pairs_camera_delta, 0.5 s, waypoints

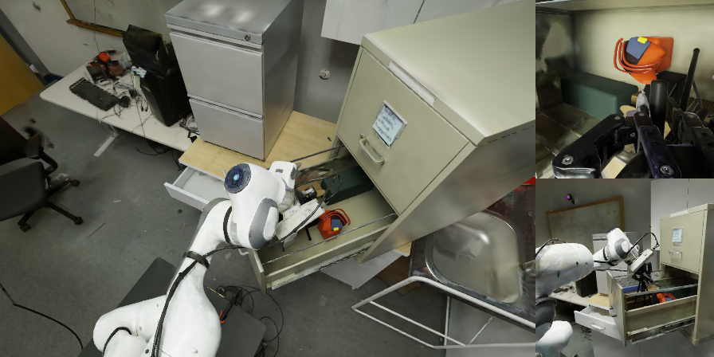R 123 89 793, 54 26 80, -74 59 31, 17. Camera 1098, 0 -57 -82

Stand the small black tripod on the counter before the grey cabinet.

position x=-38 y=-129 z=-199 rotation rx=-1.9 ry=+0.3 rz=+1.9 grip=-17
